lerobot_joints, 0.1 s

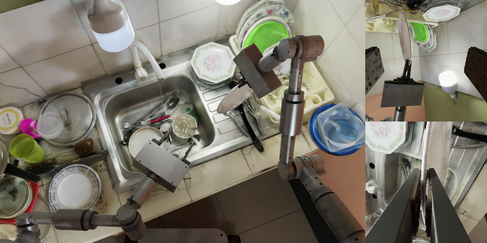R joints 160 -103 -60 -74 1 123 66, 588 -184 303, 19 19 -96, -79 -55 -27, 3. L joints 63 95 -28 -120 34 72 125, 398 21 280, 81 -49 -32, 54 83 10, 75. Camera 68 33 1258, 37 -2 -93, 0 -100 2
{"right_j1.pos": 160.2, "right_j2.pos": -102.9, "right_j3.pos": -60.5, "right_j4.pos": -74.4, "right_j5.pos": 0.8, "right_j6.pos": 122.8, "right_j7.pos": 66.0, "right_grip.pos": 4, "left_j1.pos": 63.1, "left_j2.pos": 95.5, "left_j3.pos": -28.2, "left_j4.pos": -120.4, "left_j5.pos": 33.6, "left_j6.pos": 72.1, "left_j7.pos": 125.2, "left_grip.pos": 97}

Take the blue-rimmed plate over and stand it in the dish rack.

{"right_j1.pos": 160.8, "right_j2.pos": -97.8, "right_j3.pos": -62.7, "right_j4.pos": -71.4, "right_j5.pos": -2.6, "right_j6.pos": 120.3, "right_j7.pos": 64.2, "right_grip.pos": 0, "left_j1.pos": 63.7, "left_j2.pos": 95.3, "left_j3.pos": -27.6, "left_j4.pos": -121.5, "left_j5.pos": 34.3, "left_j6.pos": 73.2, "left_j7.pos": 125.5, "left_grip.pos": 100}
